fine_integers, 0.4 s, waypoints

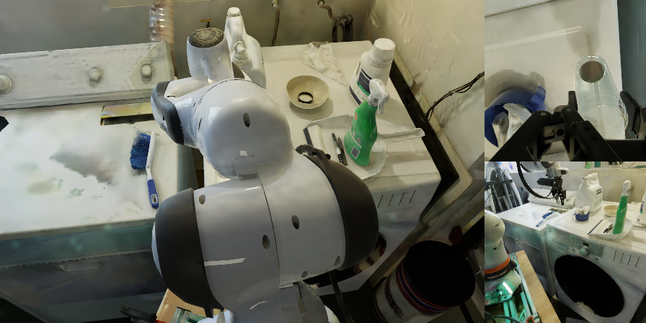R 466 254 248, 13 2 -99, -18 98 0, 47. Camera -123 -5 979, 57 19 -80, 31 -95 -1
46607,25420,24826,-2643,29947,197,4745

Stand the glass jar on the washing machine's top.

47934,22724,21668,-1057,29663,36,697
